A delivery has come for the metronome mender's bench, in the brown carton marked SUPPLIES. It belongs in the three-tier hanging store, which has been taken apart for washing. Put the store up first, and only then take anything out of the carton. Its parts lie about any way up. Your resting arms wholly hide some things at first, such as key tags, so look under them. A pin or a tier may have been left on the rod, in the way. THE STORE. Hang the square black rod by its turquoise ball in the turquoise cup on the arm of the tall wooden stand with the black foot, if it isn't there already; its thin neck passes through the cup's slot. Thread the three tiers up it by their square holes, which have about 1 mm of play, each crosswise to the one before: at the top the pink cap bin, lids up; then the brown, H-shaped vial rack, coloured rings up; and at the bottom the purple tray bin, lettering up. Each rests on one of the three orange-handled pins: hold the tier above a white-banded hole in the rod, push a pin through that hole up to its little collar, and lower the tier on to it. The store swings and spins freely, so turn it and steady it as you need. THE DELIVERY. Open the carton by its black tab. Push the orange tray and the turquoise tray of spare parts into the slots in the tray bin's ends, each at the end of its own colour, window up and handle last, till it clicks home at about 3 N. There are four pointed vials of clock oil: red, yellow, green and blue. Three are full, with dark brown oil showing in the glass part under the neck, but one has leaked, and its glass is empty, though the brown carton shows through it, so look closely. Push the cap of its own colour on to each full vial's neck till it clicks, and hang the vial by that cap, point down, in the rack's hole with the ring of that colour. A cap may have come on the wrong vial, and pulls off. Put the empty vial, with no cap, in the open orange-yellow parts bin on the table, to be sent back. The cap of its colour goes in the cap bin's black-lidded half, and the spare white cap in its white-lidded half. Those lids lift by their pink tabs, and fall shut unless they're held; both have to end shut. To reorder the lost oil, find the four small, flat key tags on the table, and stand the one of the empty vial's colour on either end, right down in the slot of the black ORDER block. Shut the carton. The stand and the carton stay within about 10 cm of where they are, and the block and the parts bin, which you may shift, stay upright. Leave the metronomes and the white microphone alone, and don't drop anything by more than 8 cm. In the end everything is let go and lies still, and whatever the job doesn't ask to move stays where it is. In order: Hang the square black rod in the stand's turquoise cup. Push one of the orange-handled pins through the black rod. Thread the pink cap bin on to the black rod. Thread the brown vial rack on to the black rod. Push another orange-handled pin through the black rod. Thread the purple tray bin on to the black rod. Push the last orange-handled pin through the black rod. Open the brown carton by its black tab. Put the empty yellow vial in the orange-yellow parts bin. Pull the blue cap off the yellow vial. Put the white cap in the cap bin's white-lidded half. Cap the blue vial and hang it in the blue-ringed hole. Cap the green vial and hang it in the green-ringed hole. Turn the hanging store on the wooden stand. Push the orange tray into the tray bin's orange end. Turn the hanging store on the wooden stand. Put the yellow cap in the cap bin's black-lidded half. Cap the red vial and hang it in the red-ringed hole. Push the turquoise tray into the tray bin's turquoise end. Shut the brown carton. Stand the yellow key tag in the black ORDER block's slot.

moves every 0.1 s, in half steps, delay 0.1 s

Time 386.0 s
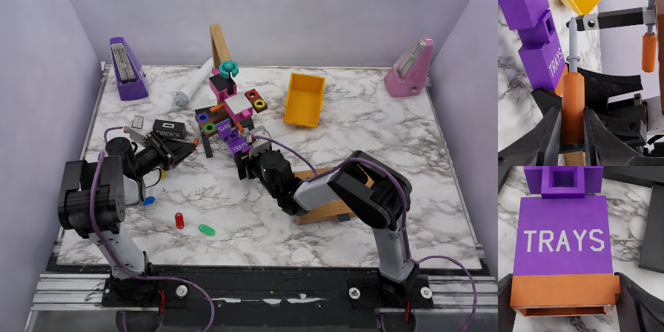C559 R502720394452524584586497550055 L467703390569513572524403494012

R496410500506500510490
R496410500506500510490
R496416498507500508490
R500422496505502507490
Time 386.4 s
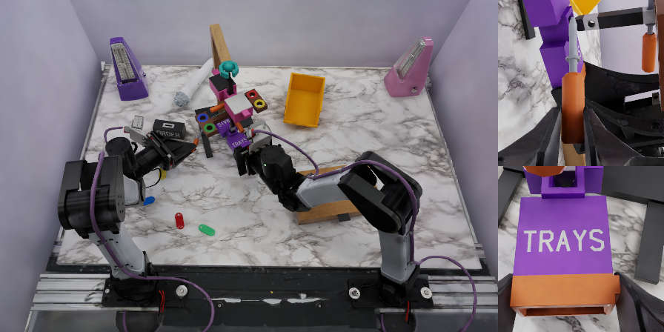C559 R502713394451523584586498551055 L467703390569513572524403494012

R500426496504502506490
R502422496504502506490
R503418499505502507490
R503426499504502506490
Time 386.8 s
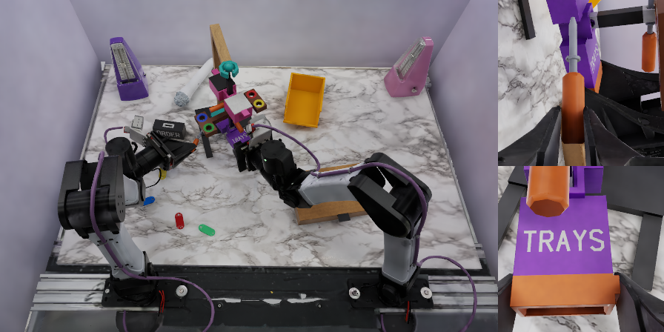C559 R502708394451524584586498551055 L467703390569513572524403494012

R504436500
R504450500
R505458498
R504458497504500506490
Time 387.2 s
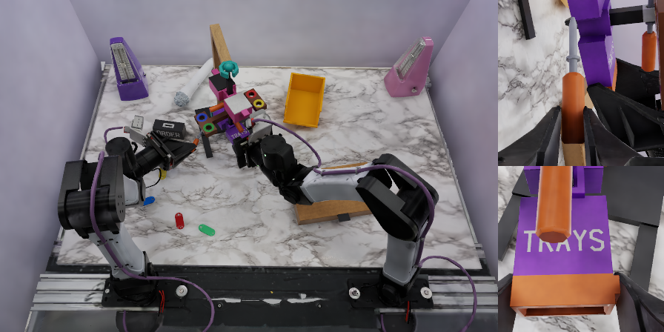C559 R502704394451524584586497551055 L467703390569513572524403494012

R502456496504500506490
R499454497505500507490
R499450497505500507490
R498452499507502508490
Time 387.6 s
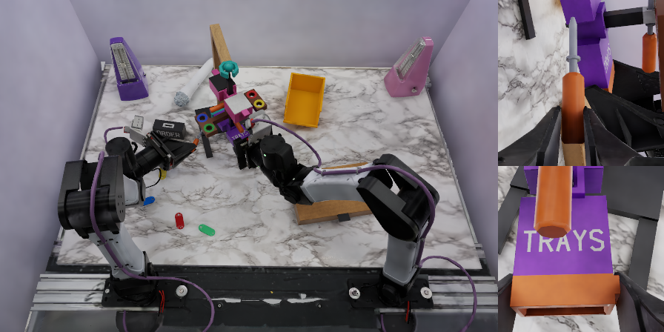C559 R502704394451526584586497551055 L467703390569513572524403494012

R499464502505502507490
R499484502
R502504501
R504510502
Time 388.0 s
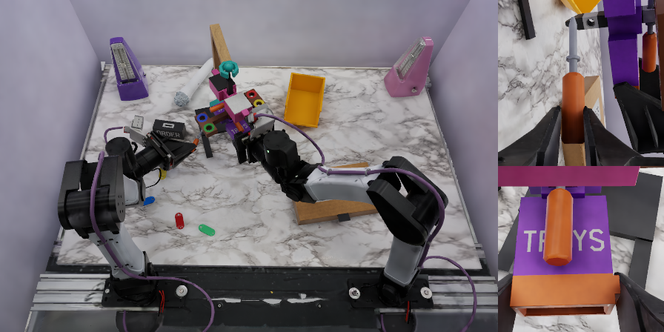C559 R502698394450521584586499551055 L467703390569513572524403494012

R502510501
R502510501
R502510501
R502510501
R502510501
R500510500
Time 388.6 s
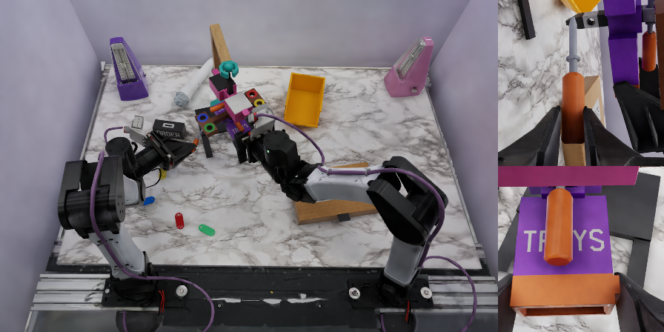C559 R502698394451521585586498550055 L467703390569513572524403494012

R500510500
R500510500
R500510500
R500510500
R500508500
R500508500
R500506500
hold
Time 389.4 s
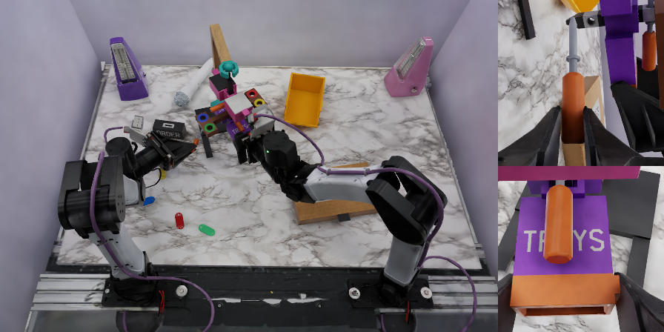C559 R502698395451521585587498550055 L467703390569513572524403494012

hold
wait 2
R509506500500488500490
R516512504500478500490
R517512502500468500490
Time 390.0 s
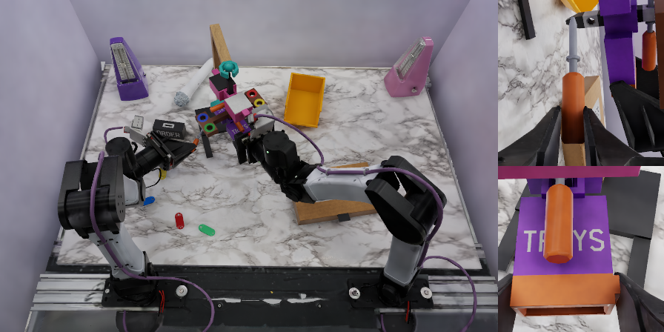C559 R502699395450521584586499551055 L467703390569513572524403494012

R516506504501462498490
R507496499503458499490
R505496498501458498490
R504498500499458497490
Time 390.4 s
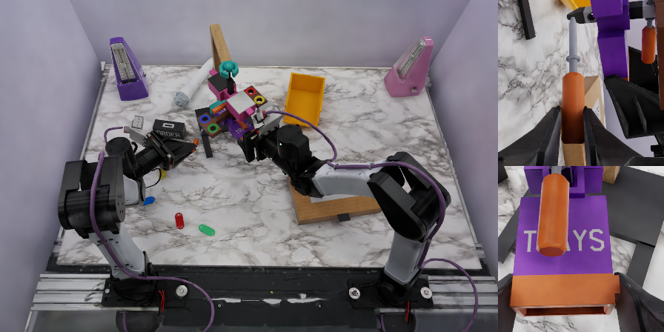C559 R505700397438521576578500563055 L467703390569513572524403494012

R504502502497458496490
R499494497499468497490 L520506492499518502490
R494486495501478498490 L538512483499534502490
R490486493499486497490 L546514478500546500490
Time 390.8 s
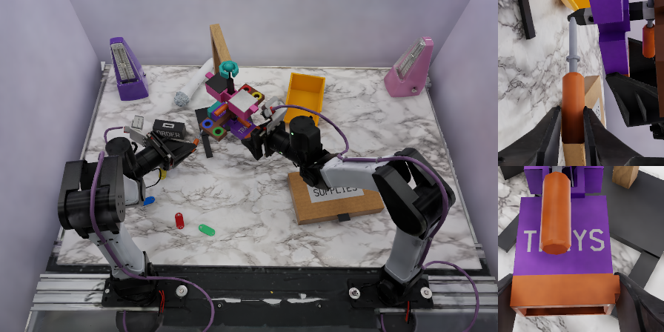C559 R506700398428521566567500574055 L468703390570513571524403493012

R491486496499490497490 L552514477498554499490
R491486496501492498490 L549510478499554497490
R493486496501494498490 L547506477499552497490
R495486497501494498490 L542504487497540496490
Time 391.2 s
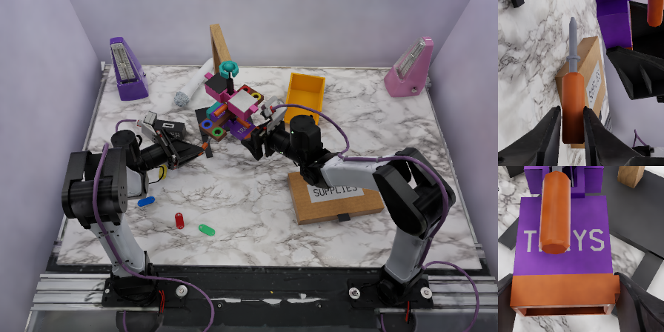C559 R506701398426521564566500575055 L474704388583512555523403487012

R495486497501494498490 L536506495495528497490
R495486497503494499490 L528506503493518496490
R496486498 L519506503492514498490
R499490497 L514504507495510497490
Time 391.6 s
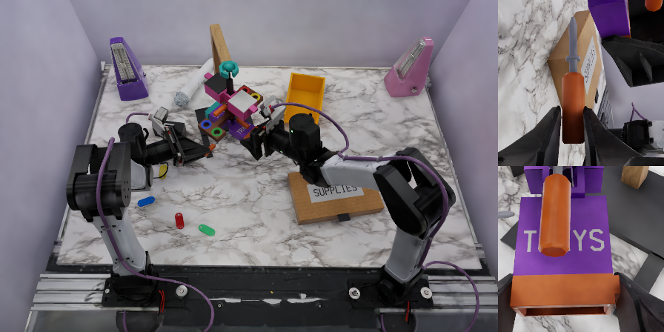C559 R505700398425522563565501576055 L478705388588511546520403485012

R500490500 L513500511496508498490
R502490501 L513498515499508497490
R502488501 L513496515499508497490
R500488500 L509496513499506497490
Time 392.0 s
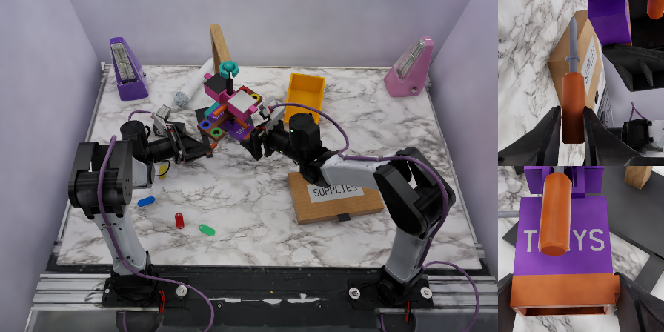C559 R505700397425522562564500577055 L479705390589511544520403484012

R500490500 L510498507497506496490
R500490500 L509498504497506496490
R500490500 L507498504497506496490
R500494500 L507496504
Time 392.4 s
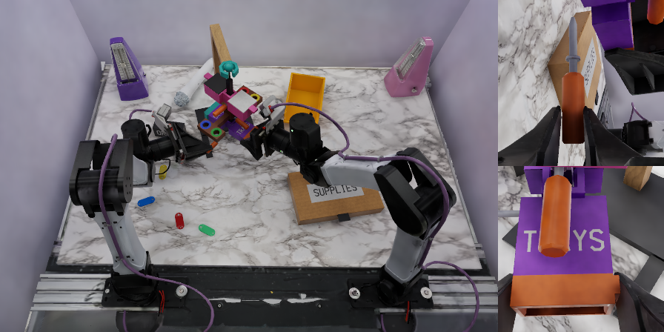C559 R505700397425522562564500577055 L479705390589511544520403484012

L507496504
L508496502
L505498498
L504498497
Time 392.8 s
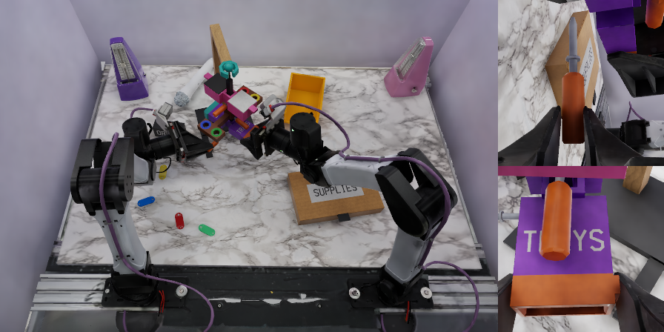C559 R505699397425521562564499577055 L480705391590510543519403485012

hold
hold
hold
hold
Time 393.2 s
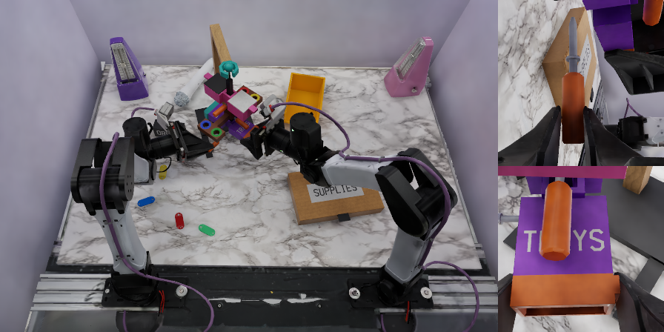C559 R505699397425521562564499577055 L480704391590510542518403485012

L502500505
L504500511
L508500515
L509500518
L504502513
L502502510
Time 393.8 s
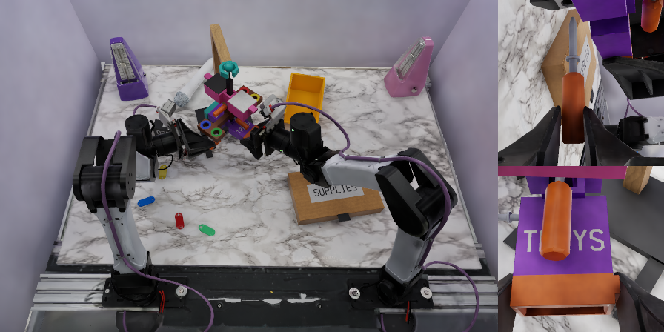C559 R505699397425521562564499577055 L481704393591509540518403483012

L499504506
L497504505
L497504505
L497504505
L497504505
L497504505
L498504504
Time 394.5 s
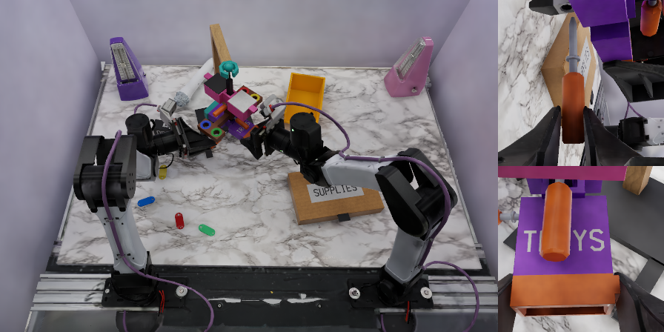C559 R505699397425521562564499577055 L482704393591509541518403483012

L499504502
hold
hold
hold
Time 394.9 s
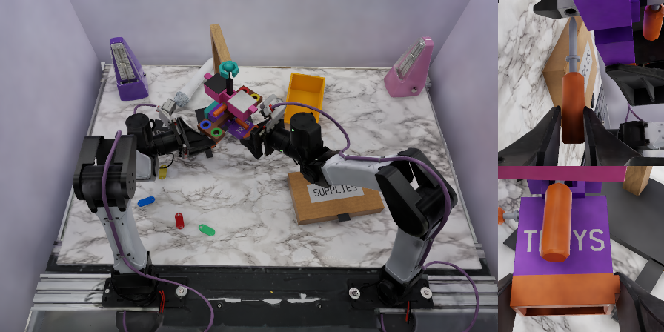C559 R505699397425521562564499577055 L481704394590510542518403484012

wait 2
L502500501
L504502504
L507502508
L508502511
L509498513
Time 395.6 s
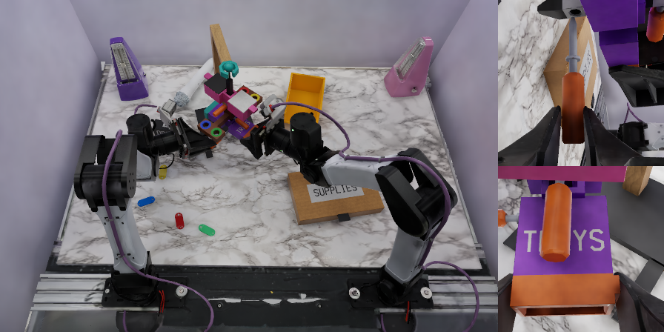C559 R505699397425521562564499577055 L482705394590510542518403485012

L509496513
L506496510
L504498506
L502500505
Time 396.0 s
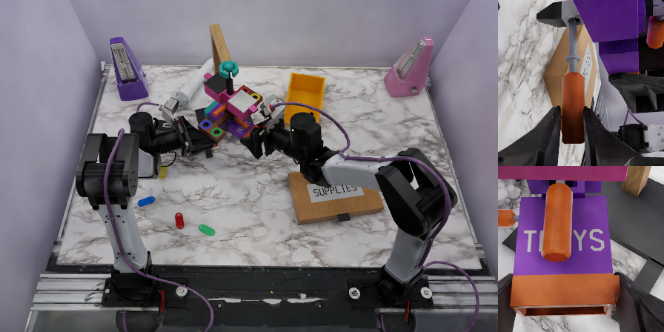C559 R505699398425521563564499577055 L483705395590510542518403485012

L500500504
L501500503
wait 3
L506500505
L509500509
L512500512
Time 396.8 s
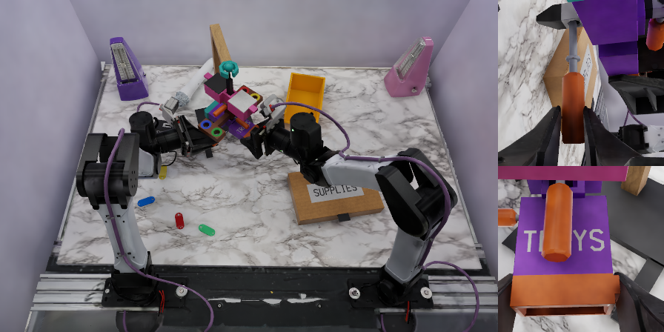C559 R505699398425521563564499577055 L483705396590510542518403485012

L511500514
L511500514
L509500513
L512500512
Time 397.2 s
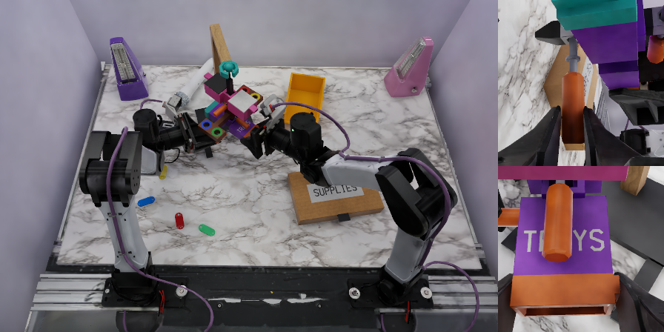C559 R505699398425521563564499577055 L485704398590510542518403484012

L510500512
L512500512
L509500513
L506500510
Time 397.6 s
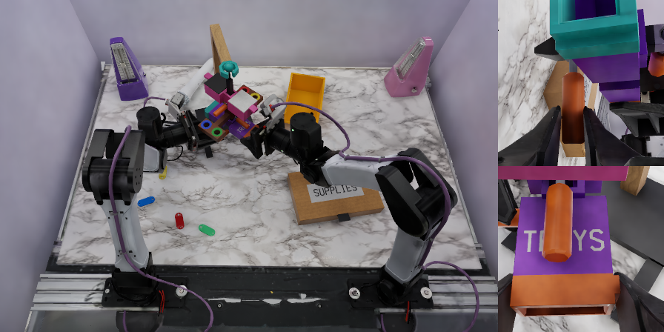C559 R505699398425521563564499577055 L487704400590510542518403484012

L504500504
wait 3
R498508499 L499502497
R498512499 L496502494
R498518499 L497502496
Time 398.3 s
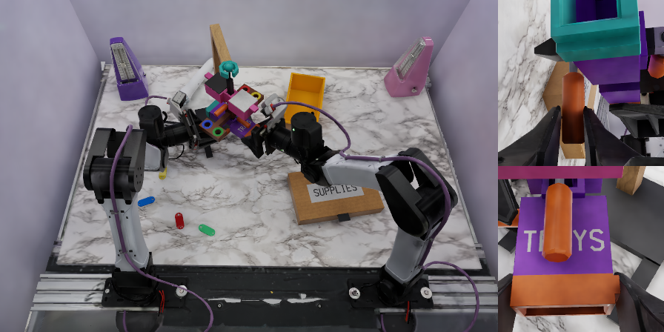C559 R506699398425521563565499576055 L488704401591510541518403484012

R498524499 L498500499
R498522499
R498520499
R499516497
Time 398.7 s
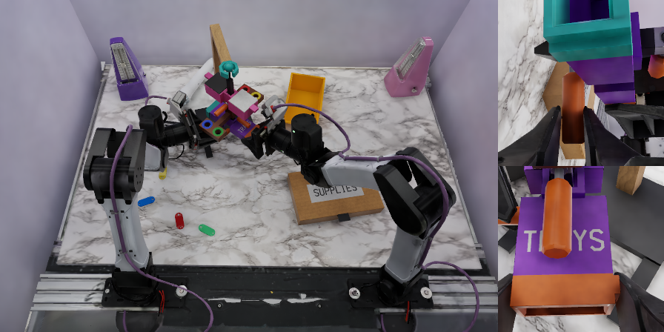C559 R506700398425520564565499576055 L488704401591510541518403484012

R499512497
R499512497 L498500499499500502540
R498512499 L498500499499500502540
R498512499 L498500499500500500535
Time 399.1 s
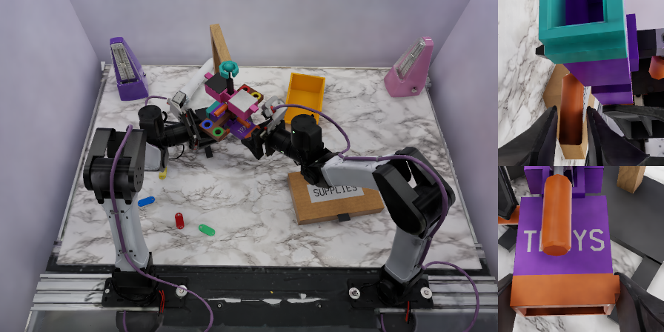C559 R506700398425520563564499577055 L488705401590511542518403486033

R500504500 L500494500
L500492500506500501500
L500492500506500501500
L500492500506500501500
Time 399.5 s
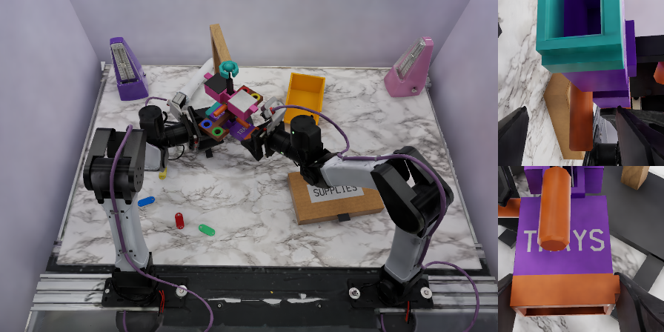C559 R506701398425521563564499577055 L488706401590512542518403487052

L500492500
L500492500
L487492491
L475490483506502501500
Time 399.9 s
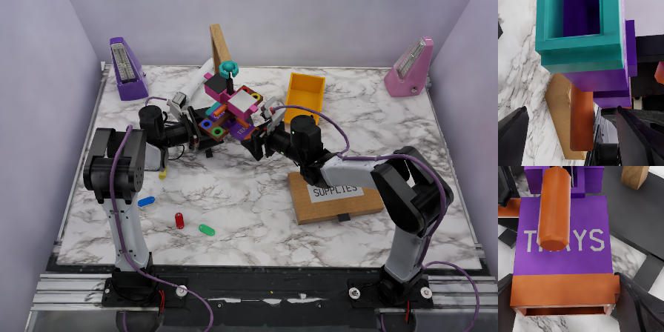C559 R506701398425521563564499577055 L488706401590512542519403487052

L467490477
L464492473
L470494474
L476498477
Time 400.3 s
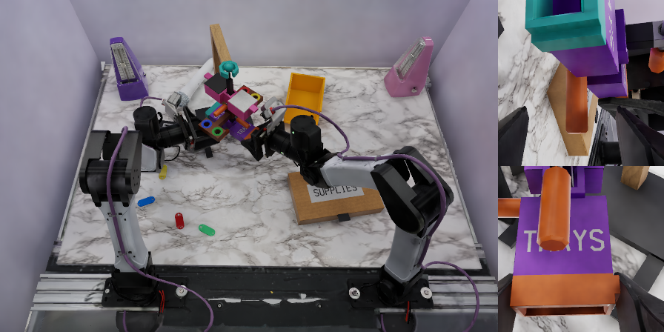C559 R506701398425521563564499577055 L484704400590511543520403484052

L479498479
L477498479
L474498480
L477498479495502497500
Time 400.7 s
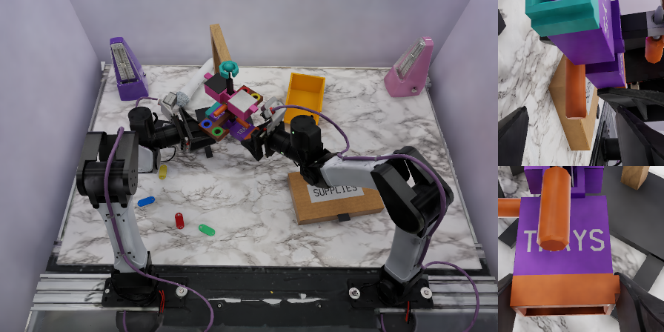C559 R506701398425521563564499577055 L482704399590510543520404482052

L483500480492502498500
L487502480492504498500
L493502483492504498500
L493504483492504498500
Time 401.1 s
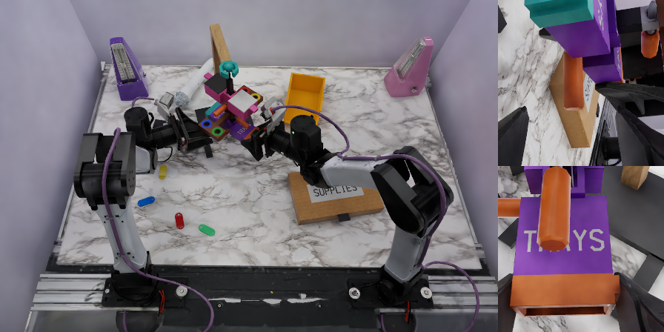C559 R506701398425521563564499577055 L480703399590510543520404482052

L492504485492504498500
L492504485492504498500
L493504487492502498500
L496504489
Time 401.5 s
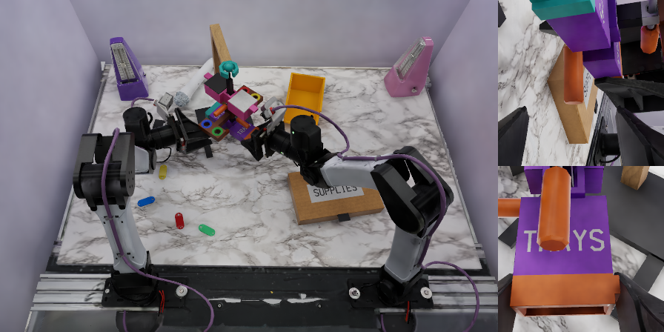C559 R506701398425521563564499577055 L479703398590510542519403483052

L501502494
hold
hold
hold
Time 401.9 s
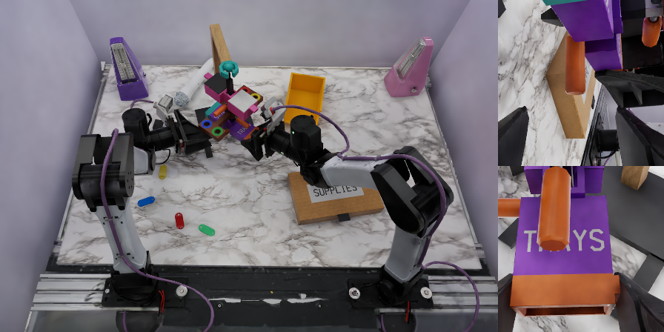C559 R506701398425521563564499577055 L479704397590511542519403485052

hold
R500500500498500499530
R500500500498500499530
R500500500500500500526
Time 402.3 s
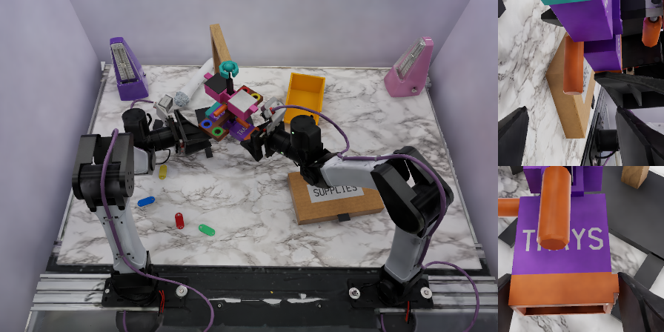C559 R506702398425522562564500577070 L479704397590511541519403485052

R499494502
R498490504
R498490504
R498492504
R498490504
R498492504
R517480488
R536468473504500504500
R556474454501502503500
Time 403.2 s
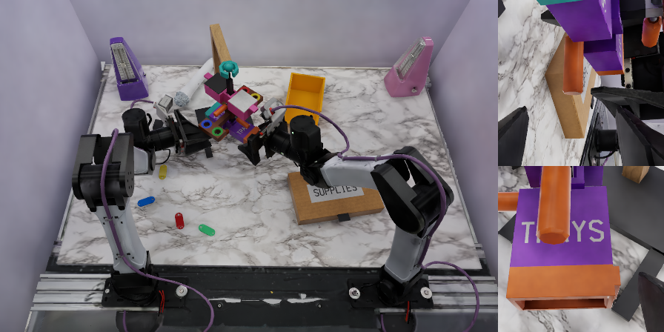C559 R506702397425522562564500577084 L479704397590511541518403486052

R569488443496502498500
R574508441487512494500
R577530440479520489500
R570546441471524486500
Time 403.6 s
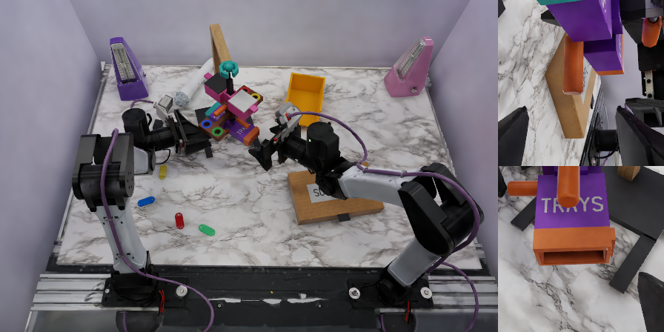C559 R514695389426519564565499576084 L479704397590511541518403486052

R576554442468530484500
R579562439466530483500
R580568437464530482500
R586568435465530480473
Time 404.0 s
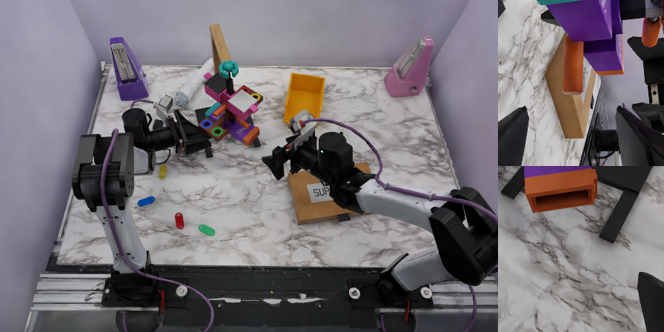C559 R524695381435526571574502567084 L479704397590511541518403486052

R587568434463532480473
R584570435463530480480
R588572432464530478500
R590576431462532477500
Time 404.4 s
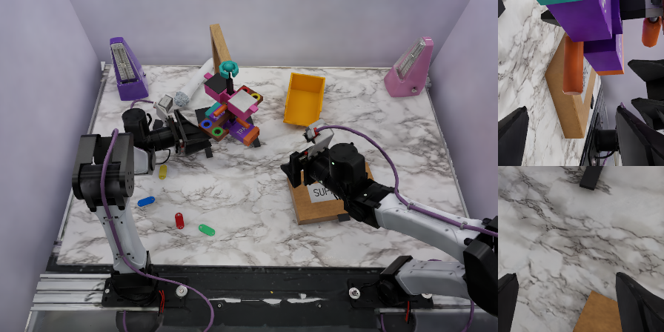C559 R534696374445535576582505557057 L479704397590511541518403486052

R588578432462530477500
R591578429461532476500
R595578426461532474500
R592580427461530474500
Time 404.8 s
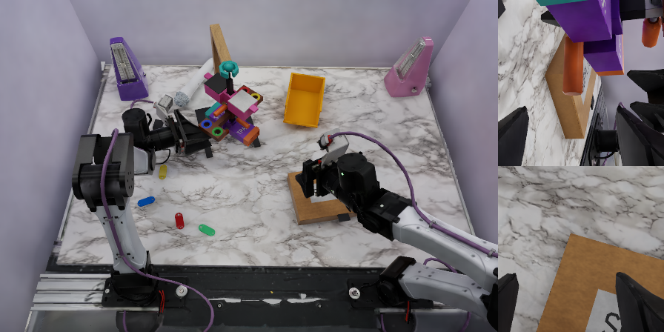C559 R544697366457544579589506545057 L479704397590511542519403485052

R596574425461532474500
R596570429463532475500
R590564431463532475500
R582562438467528477500
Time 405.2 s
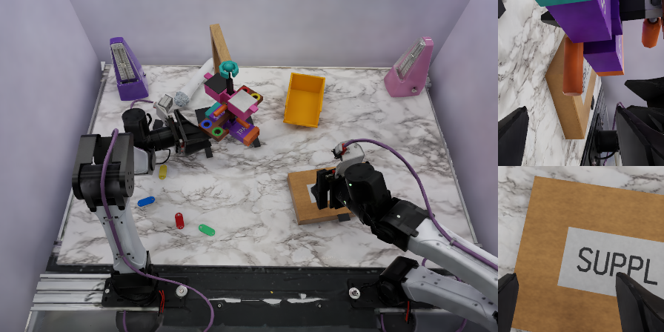C559 R554700358469554578594506533057 L479704397590511542519403485052

R570560445469524478500
R561556454472518479500
R551548461476516481500
R544542466479512485500
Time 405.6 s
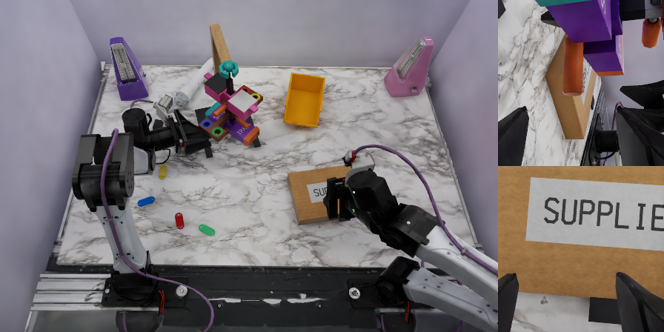C559 R562704352479562575597504524057 L479704397590511542519403485052

R541540471480512486500
R538536472482512487500
R538536474483512485500
R538536474483510485500
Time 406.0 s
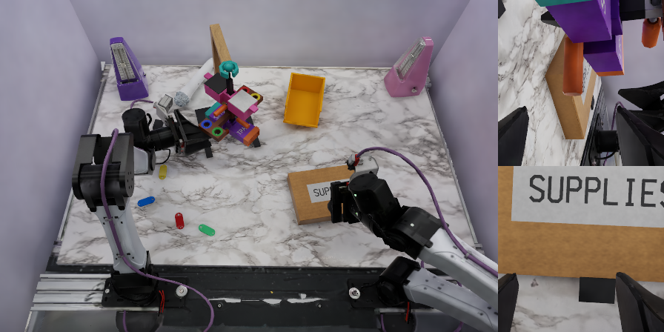C559 R564705349482566573598503522057 L479704397590511542519403485052

R536534478485510486500
R531530482487508487500
R526528484488508488500
R523530485488508488500
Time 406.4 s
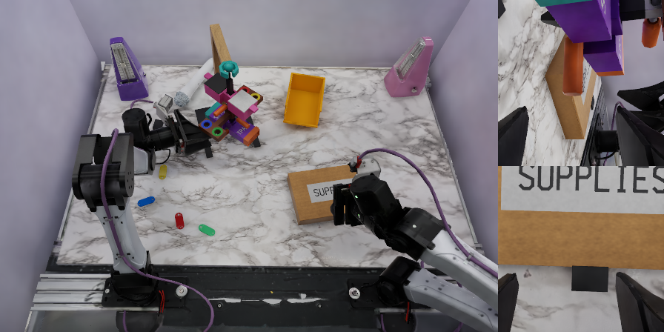C559 R566706347484567572598502520057 L479704397590511542519403485052

R522528487488506488500
R523528489488506488500
R521526490489506490500
R513520491493504492500
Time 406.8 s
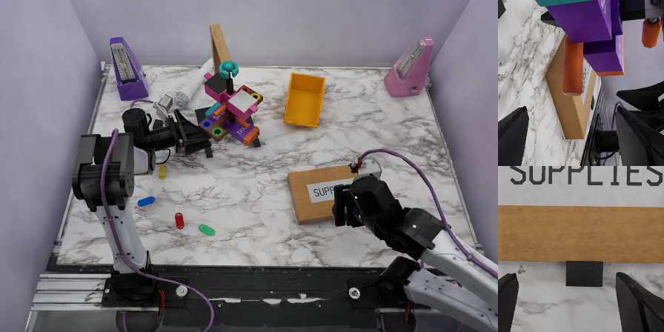C559 R567707347486569571598501519057 L479704397590511542519403485052

R510516494494502495500
R506510496
R504506497
hold
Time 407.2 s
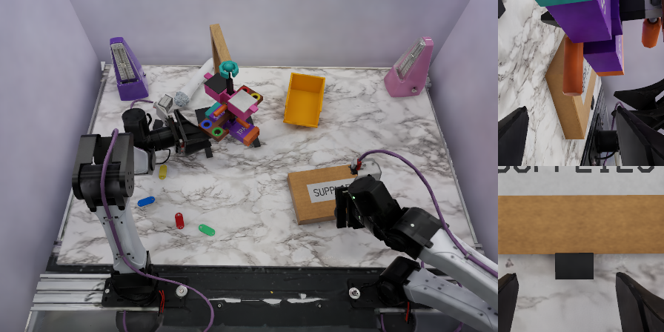C559 R569709346489571569599498517057 L479704397590511542519403485052

hold
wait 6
R496500500
hold
R502526501500500500489
